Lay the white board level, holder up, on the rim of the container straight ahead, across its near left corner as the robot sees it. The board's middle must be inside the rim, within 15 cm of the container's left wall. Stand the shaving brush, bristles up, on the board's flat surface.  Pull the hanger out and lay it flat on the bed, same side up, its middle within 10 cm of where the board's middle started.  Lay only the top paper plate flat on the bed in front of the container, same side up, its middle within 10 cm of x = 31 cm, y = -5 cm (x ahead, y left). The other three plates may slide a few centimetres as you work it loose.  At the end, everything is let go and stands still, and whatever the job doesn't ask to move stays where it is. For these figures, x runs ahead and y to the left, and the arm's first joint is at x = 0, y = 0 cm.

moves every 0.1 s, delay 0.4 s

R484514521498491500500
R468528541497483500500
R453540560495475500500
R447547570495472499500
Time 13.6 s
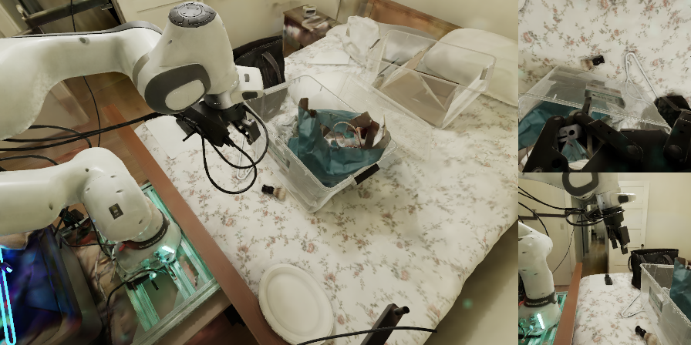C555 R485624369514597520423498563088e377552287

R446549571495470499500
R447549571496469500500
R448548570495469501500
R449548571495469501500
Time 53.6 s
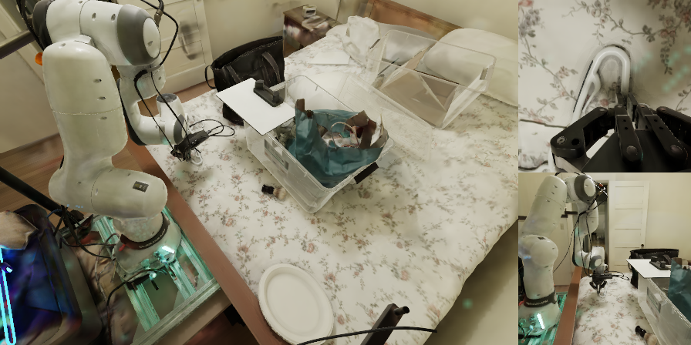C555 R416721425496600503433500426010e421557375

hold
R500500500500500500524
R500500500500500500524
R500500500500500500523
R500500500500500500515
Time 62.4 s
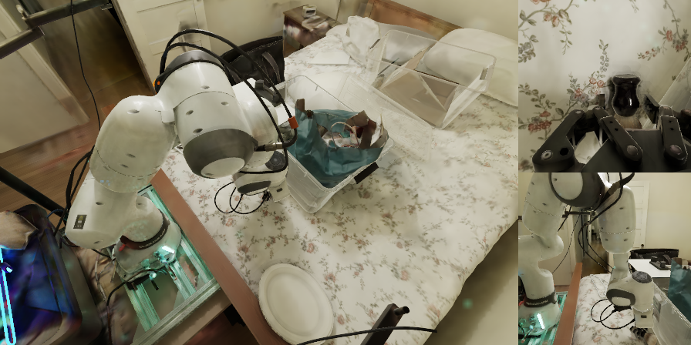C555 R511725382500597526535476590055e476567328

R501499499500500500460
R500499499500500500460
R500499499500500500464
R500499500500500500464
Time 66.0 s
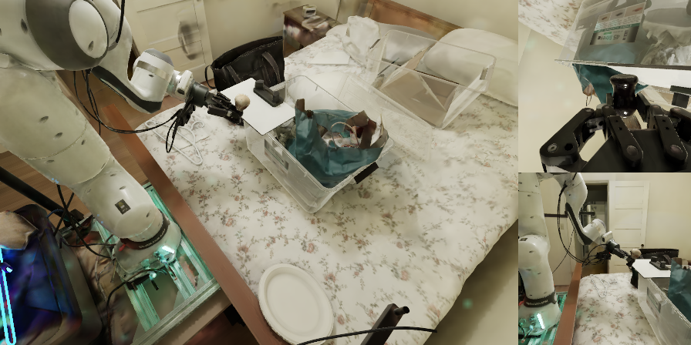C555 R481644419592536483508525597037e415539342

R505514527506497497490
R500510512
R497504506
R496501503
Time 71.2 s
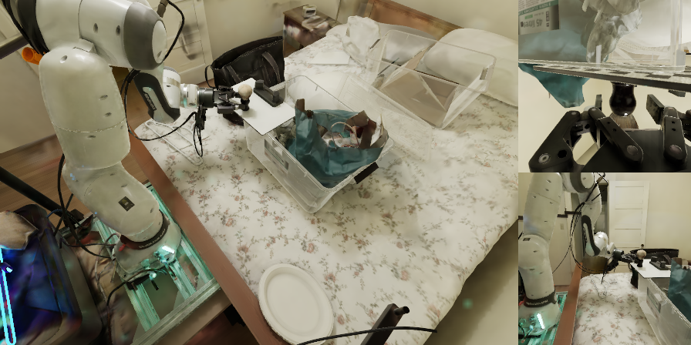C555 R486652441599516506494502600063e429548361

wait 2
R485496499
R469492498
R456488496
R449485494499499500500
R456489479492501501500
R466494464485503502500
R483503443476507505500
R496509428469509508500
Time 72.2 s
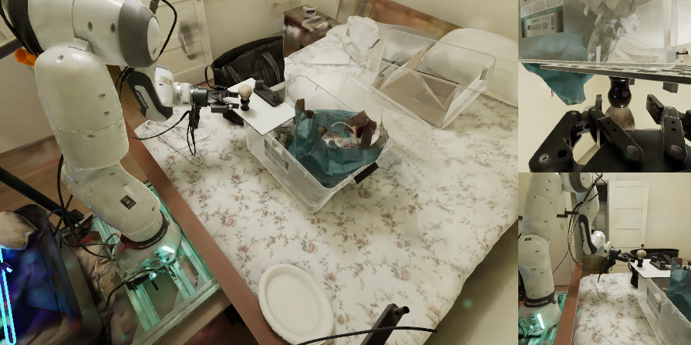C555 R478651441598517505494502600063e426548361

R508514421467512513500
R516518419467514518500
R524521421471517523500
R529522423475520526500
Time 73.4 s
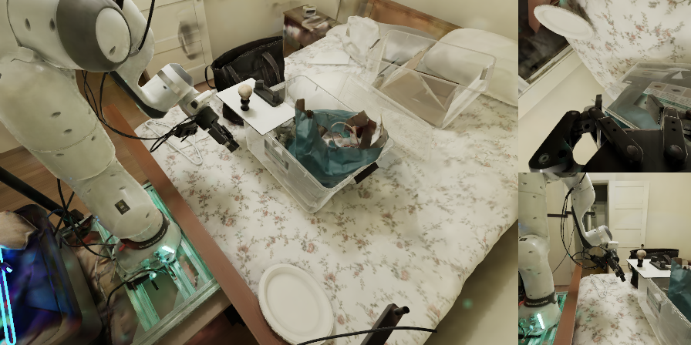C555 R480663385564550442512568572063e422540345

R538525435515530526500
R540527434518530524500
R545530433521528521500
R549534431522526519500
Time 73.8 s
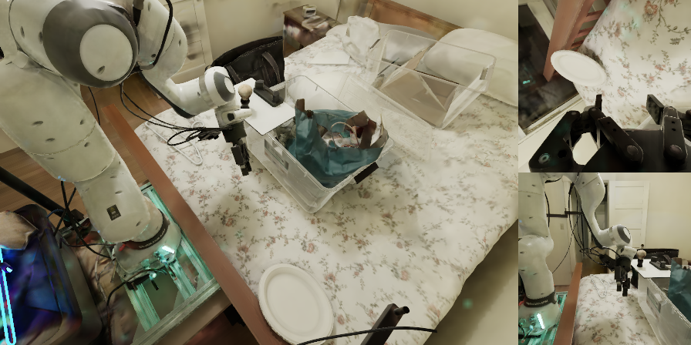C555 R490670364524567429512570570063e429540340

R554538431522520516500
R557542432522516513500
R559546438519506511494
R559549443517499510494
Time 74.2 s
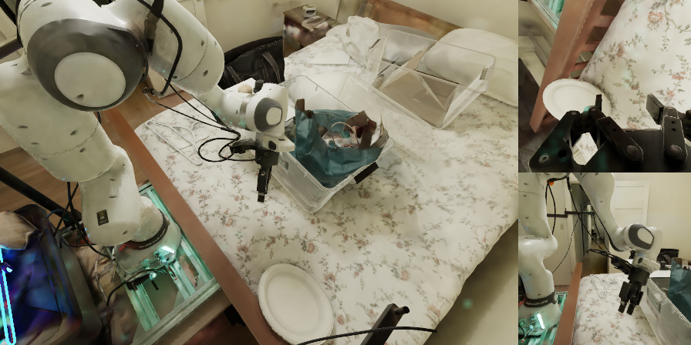C555 R503675343486581443519559579063e437541333

R557552452513490510481
R555553459510483510486
R538543475506487508488
R522532487503492506500
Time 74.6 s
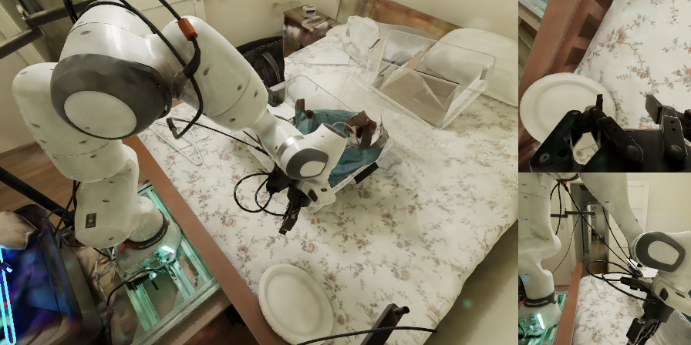C555 R520683321469589467525541588059e451546327

R509521496501497504500
R501513498
R497509498
R495509498
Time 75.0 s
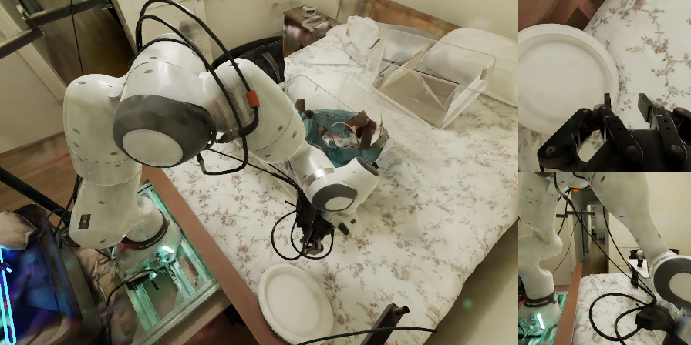C555 R534694309467590472511533594042e465555324

R495509498
R496507498
R498504498
R499501498
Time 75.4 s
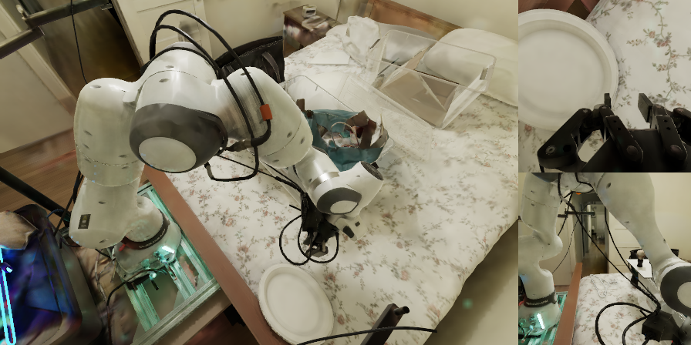C555 R536696309466590472508532594042e468558324

R500498499
R500497499
R500498500
R499498499
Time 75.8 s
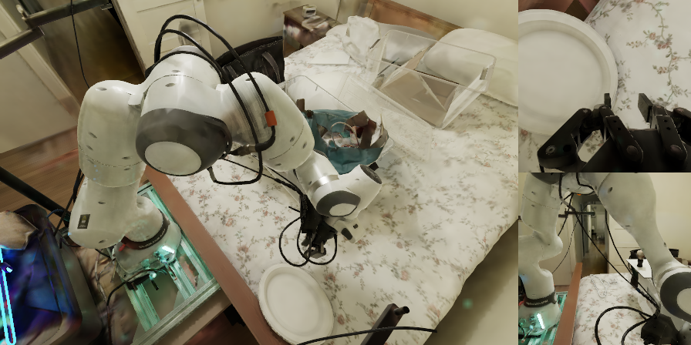C555 R535699309465589473508532594042e469559323

hold
hold
hold
hold
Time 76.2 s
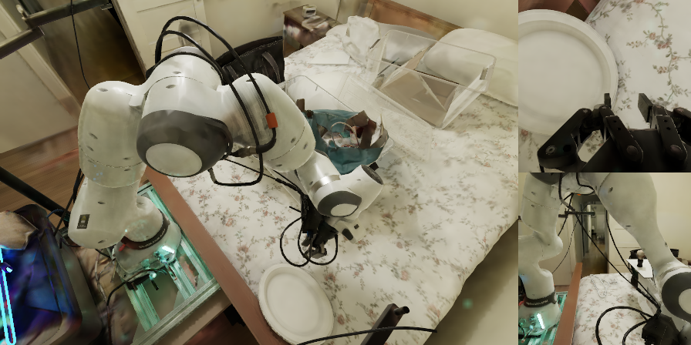C555 R536698309464589473508532594042e470559323

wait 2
R496513494499501500500
R493526489499503500500
R492530488499503500500
R493538485499503499500
R495540485500503498500
R496537487500503498500
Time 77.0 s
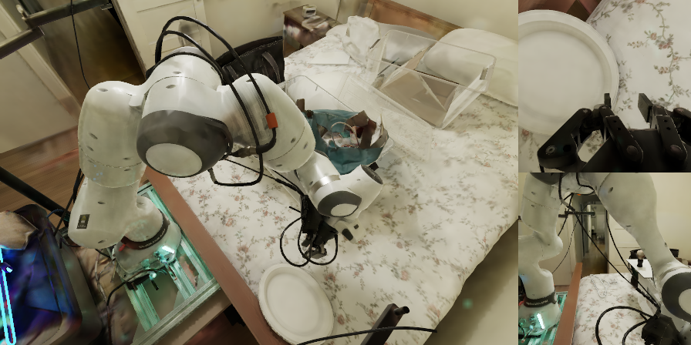C555 R535699308464589472508533594042e470560323

R496533488
R497528490
R498523492
R499519494
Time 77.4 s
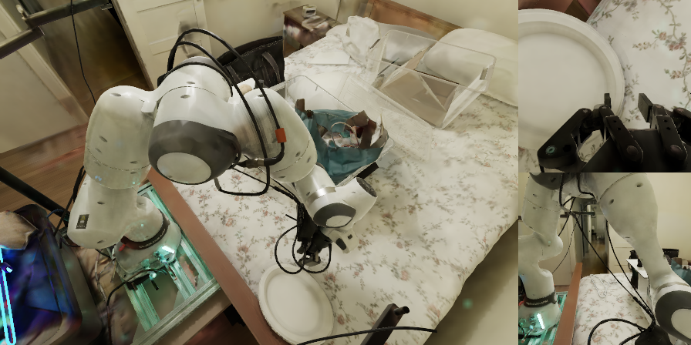C555 R531707304461588473511534593042e473563322

R500515495
R500514495
R500514495
R499515494
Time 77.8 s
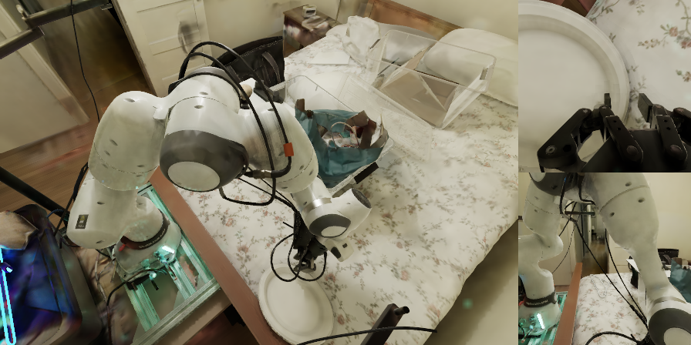C555 R529714301460588473512534593042e476566321

R499515494
R500514495
R501511496
R502509497
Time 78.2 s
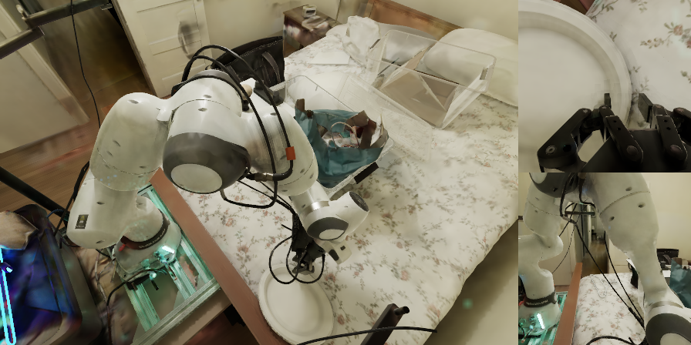C555 R528716300460588473512534593042e477567321

R502507498
R503507498
R503507498
R501506498
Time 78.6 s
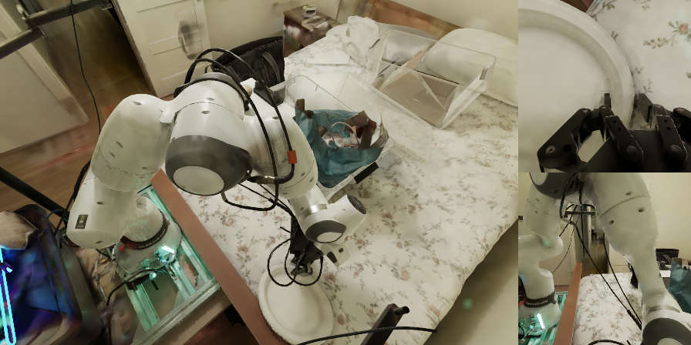C555 R528718300460588473512534593042e478568320

R500504499
hold
hold
hold
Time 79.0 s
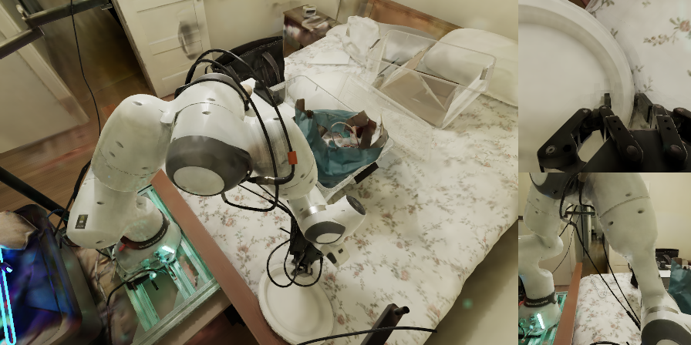C555 R528719299462588473513534593042e478568320

hold
R501499500499500500460
R501499500500500500460
R500499500500500500461
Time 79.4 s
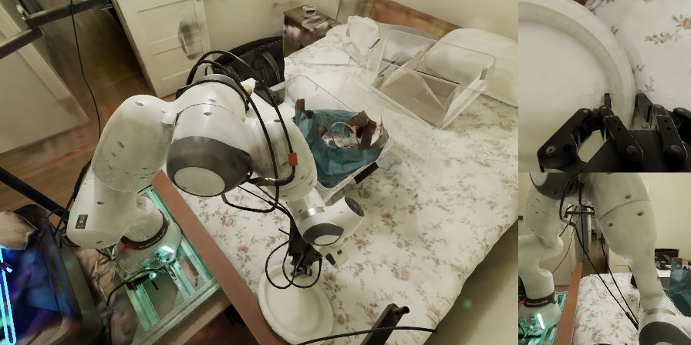C555 R528720299462589474513533593042e478569320

R500499500500499501468
R499500499500499501469
R499500499501499501469
R499500499501499501469
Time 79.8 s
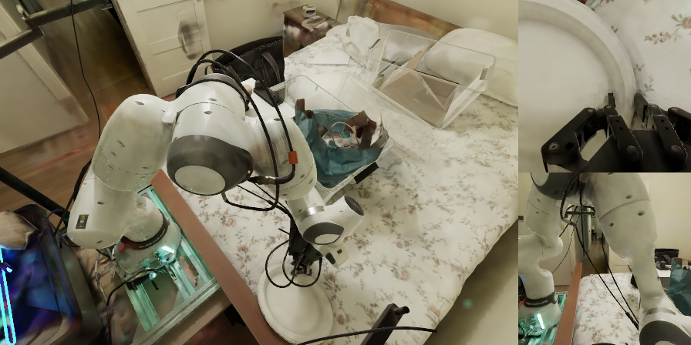C555 R528720299463589473513534593032e478569321

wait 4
R502494501
R504489504
R508481506
R511474509
R514466511501500501471
R515461513501501501474
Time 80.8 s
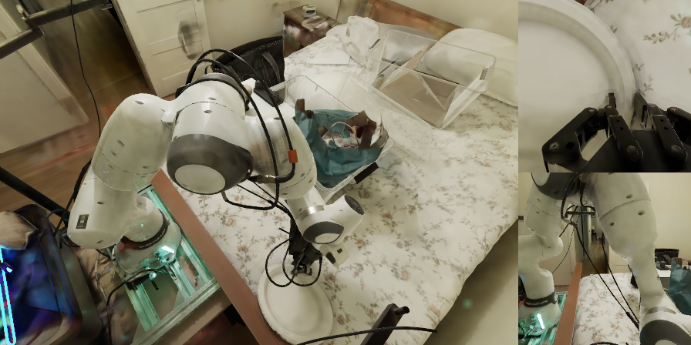C555 R528720299463589473513534593031e478568321

R515453514501501501477
R515448514501502501478
R515441511502502501479
R515437508502503501481
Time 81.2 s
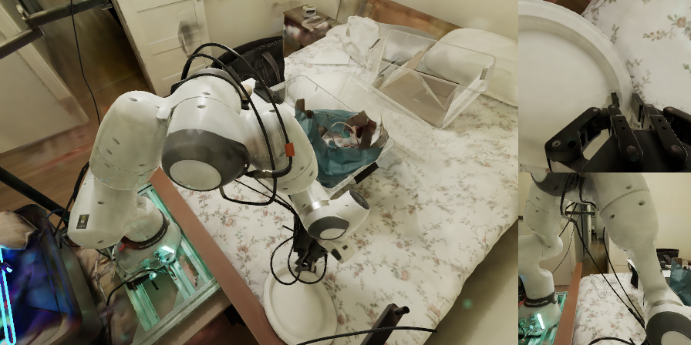C555 R532714300463589472512535593023e476566322

R503443516503500500481
R492451526503497499482
R472466545504491498490
R454477560505487498490
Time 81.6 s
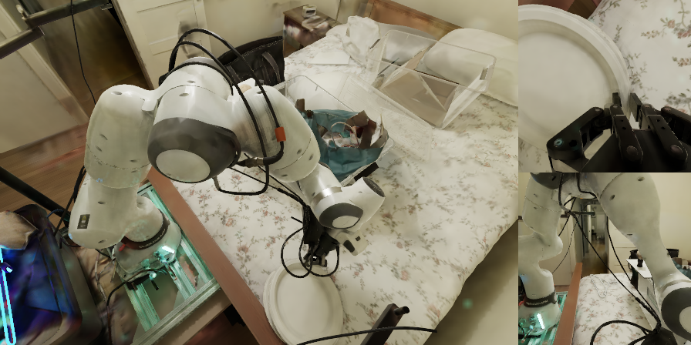C555 R537701301464588470511536593019e472562323

R442483569505484496490
R439486570505483494490
R438487565505482493490
R438488561504483492490
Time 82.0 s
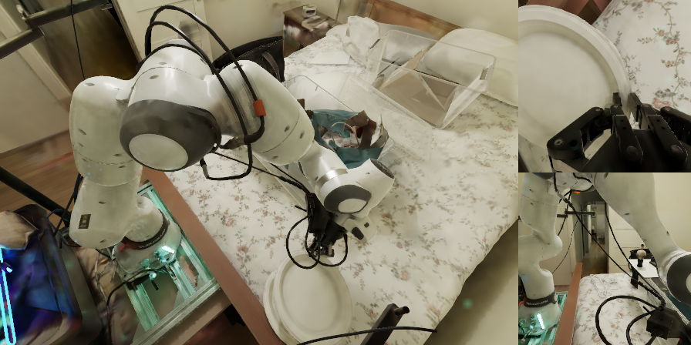C555 R537689307467589470506534594019e465555324

R438491558504483491490
R439495557504484491490
R438500556504484491490
R439504554504484491490
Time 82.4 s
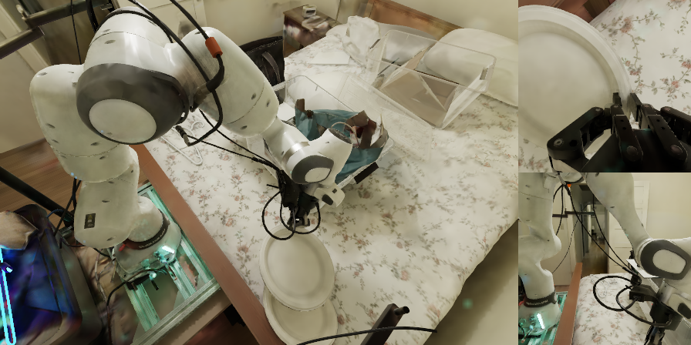C555 R522687328474592469488528595018e452547328

R438510553504484491490
R438515551504485491490
R438519550505485491490
R438523550505485492490
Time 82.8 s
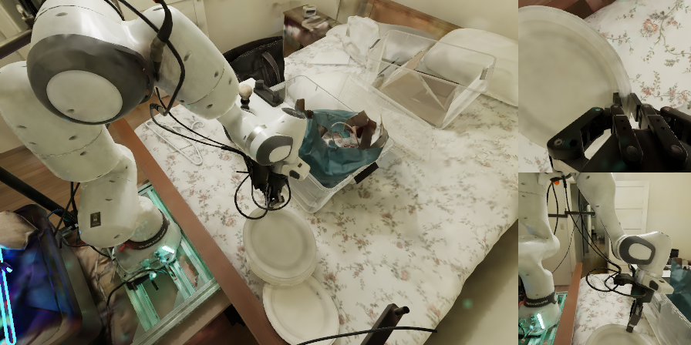C555 R504688347485594469471525592018e439541331

R439525550505486492490
R440527551505486493490
R449531548504491495490
R457535545503495497490
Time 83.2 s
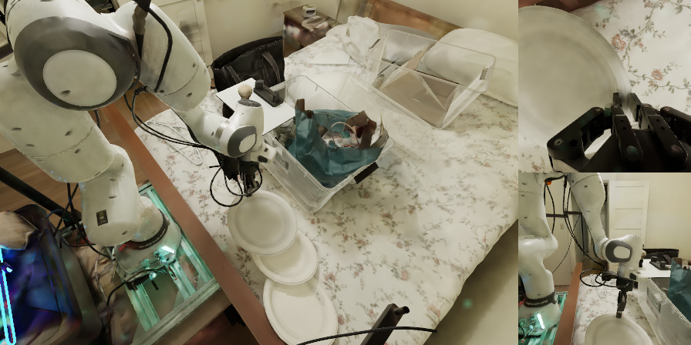C555 R485695363497596471455524586018e433540334

R475526532
R489517522
R500508515502503500490
R505503512502503499490
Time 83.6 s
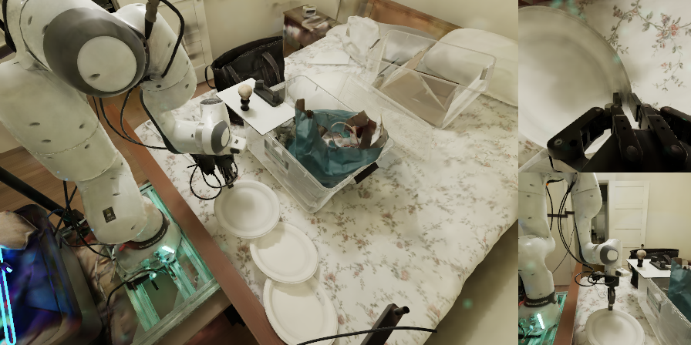C555 R468703376508596475443525578018e433541340

R505500510502503498490
R504499508502503498490
R503500506501503499490
R501500504
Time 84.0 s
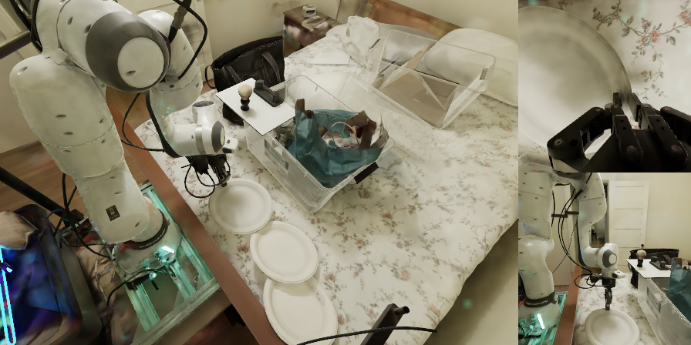C555 R462708381508597475441525577018e438544345

R500501502
hold
hold
hold
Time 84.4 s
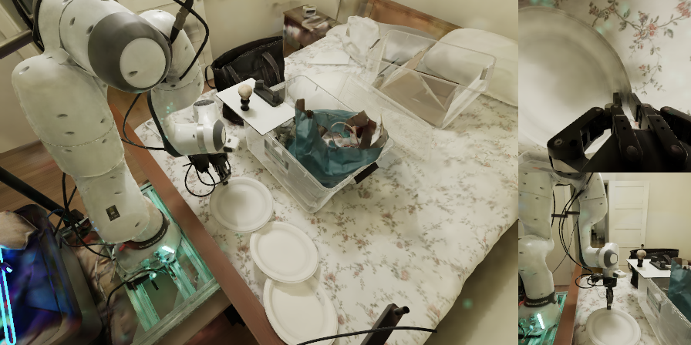C555 R463708383509597476443524578018e438544346

hold
hold
hold
R492506507501499499490
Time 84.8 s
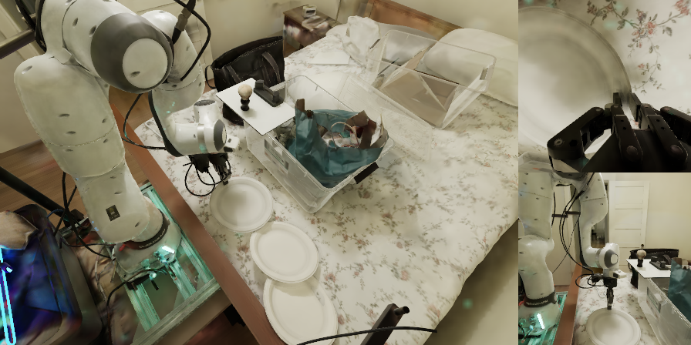C555 R463708383509597476443524579018e439544346

R486511513502499498490
R484512514502499498490
R485515513502499498490
R489515511
R492514510502499499490
R493513509
R497509506
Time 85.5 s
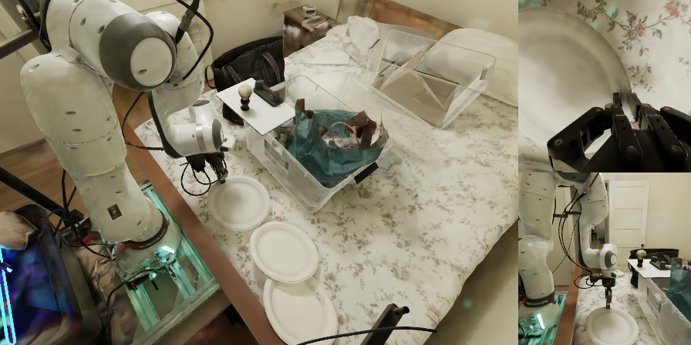C555 R459710386510597478443524579018e439546349

R499509504501500499490
R501509502
R501510501
R501511501
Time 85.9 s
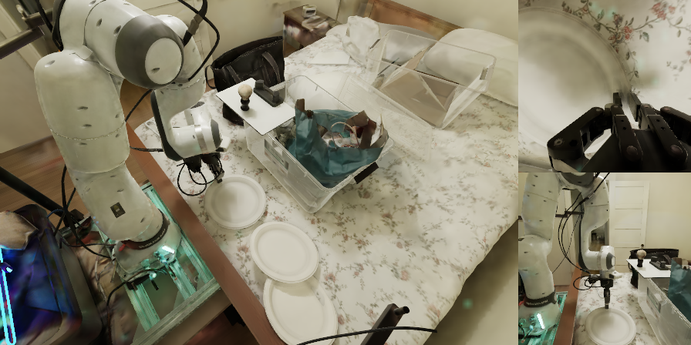C555 R456714389511597479443523579018e441548353

R501511501
R502509501
R502506501
R502504500
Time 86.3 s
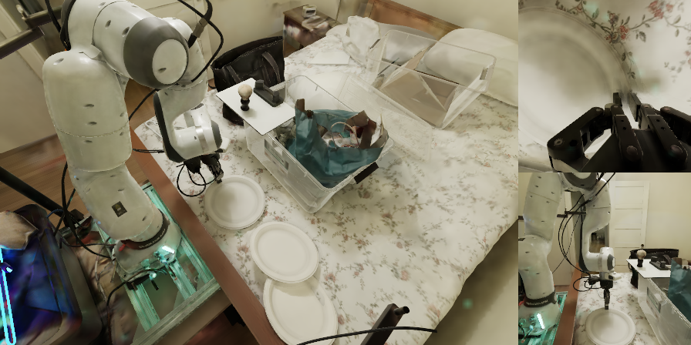C555 R455716390512597480443523579018e442550355

R502503500
R502503500
R502503500
R502503500
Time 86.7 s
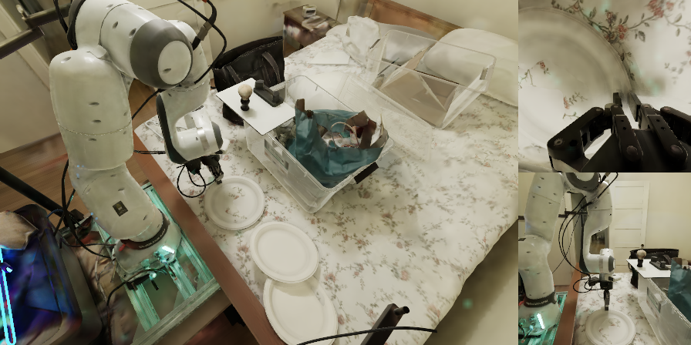C555 R455718390512597479444524579018e443551357

R502503500
R501502500
R501502500
R501502500
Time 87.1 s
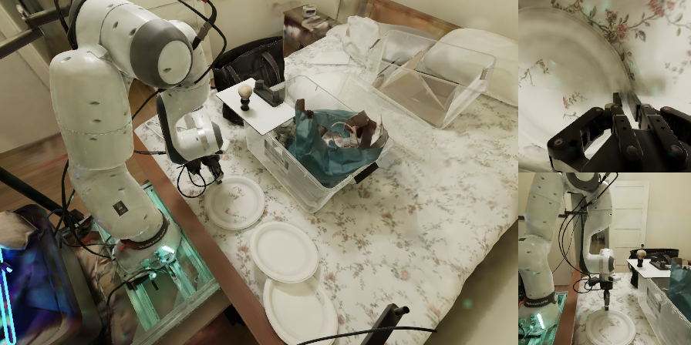C555 R455718390512597480444524579018e443551357

R501502500500500500523
R501502500500500500523
R501502500500500500522
R500501500500500500514
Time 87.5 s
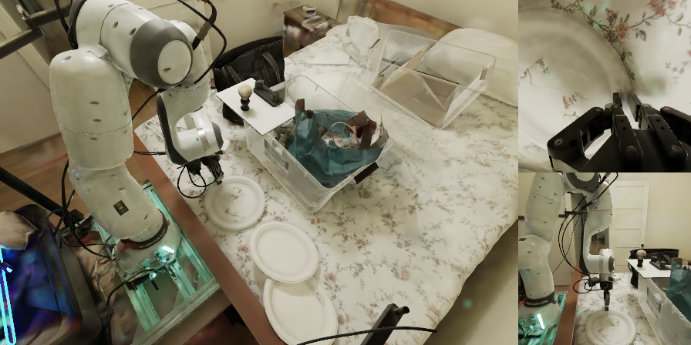C555 R455718390512597480443524579018e443551357

R499499500500500500505
R499497500
R500497500
R500497500
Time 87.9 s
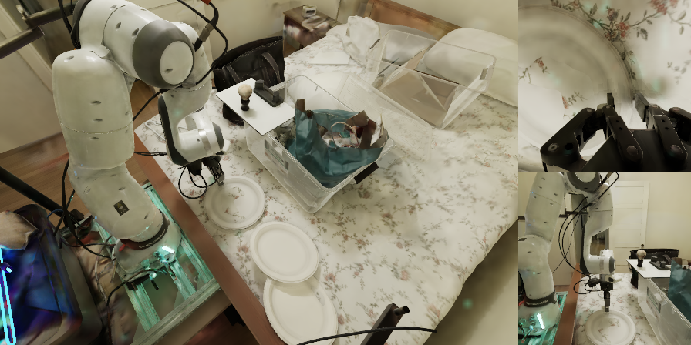C555 R456719390512597480443523579038e444552358

R500497500
R500497500
R500497500
R499497500
R498484502
R497472503
R502459493500500502500
R510450479498499504500
R521449463498499505500
R528451453497499506500
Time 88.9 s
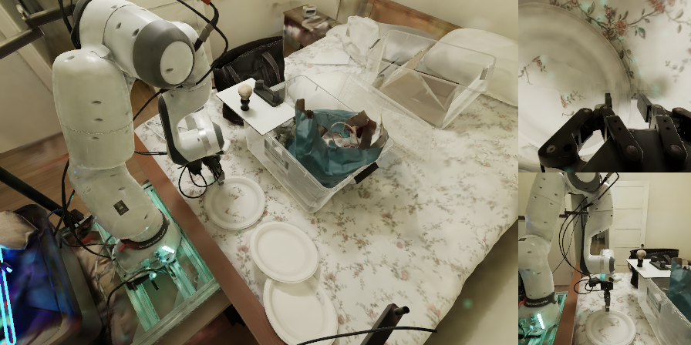C555 R455718391512597481443522579040e443551357

R536462444497499507500
R541472439497499509500
R546484436498499511500
R550493435498499512500
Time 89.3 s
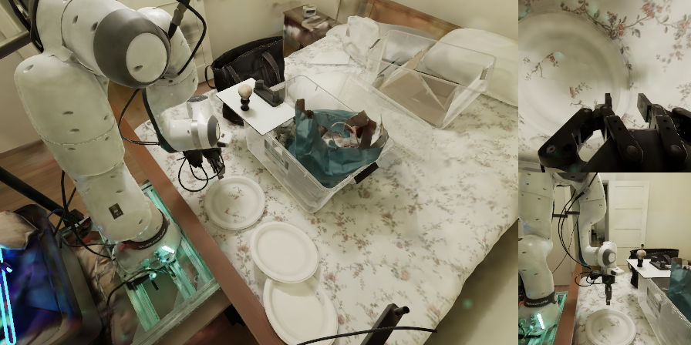C555 R458706390507598482443519580040e436544347

R553499435498499514500
R554503438498500515500
R555505441498500515500
R556507444499500516500
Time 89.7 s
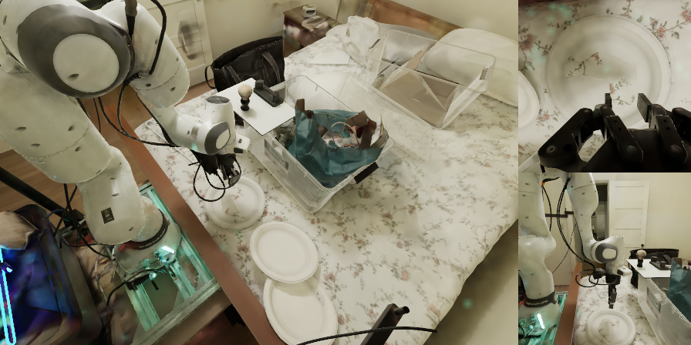C555 R471698374499598481442516580040e429539336

R556510444499500516500
R557511445499500517500
R540512462499500513500
R522512480500500510500
